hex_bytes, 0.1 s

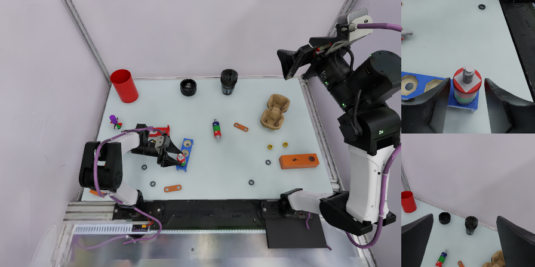R 231 358 454, -39 -15 91, 92 -8 39, 88. L -106 863 387, 97 21 -8, -6 -7 -100, 47. Camera 969, -1 86 51, 100 2 0

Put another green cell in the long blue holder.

8008008008008008000007FA8177B681F783732799
